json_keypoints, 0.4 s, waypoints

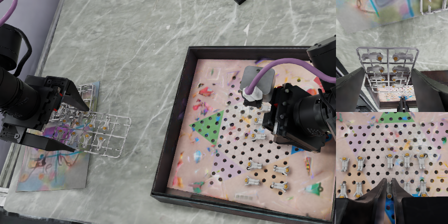R 271 -39 34, 4 84 -54, 100 -5 -2, 10. L 239 317 105, 3 3 -100, 99 -10 3, 76. Camera 2 -200 718, 36 44 -82, 21 -90 -39
{"right": {"points": [266.1, -140.5, 98.3, 255.4, -38.6, 34.0, 285.8, -40.3, 33.6]}, "left": {"points": [235.0, 313.7, 224.8, 286.7, 312.7, 106.3, 191.0, 322.2, 103.5]}}

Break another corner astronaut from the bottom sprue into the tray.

{"right": {"points": [266.6, -141.4, 98.2, 261.8, -39.7, 33.8, 281.8, -40.8, 33.7]}, "left": {"points": [195.9, 394.1, 171.3, 224.4, 411.9, 52.7, 176.6, 382.9, 50.1]}}
